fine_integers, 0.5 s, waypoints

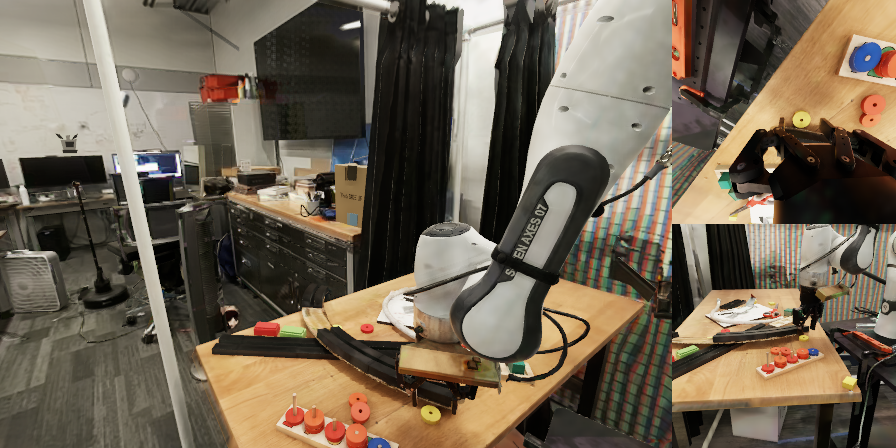R 365 -11 38, 3 -6 -100, 88 48 0, 59. Camera 134 462 512, 68 -68 -25, -71 -70 -2
36457,-1068,3828,15715,26559,-544,5931

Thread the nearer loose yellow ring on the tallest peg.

37167,-1293,3098,18221,25620,16,5934
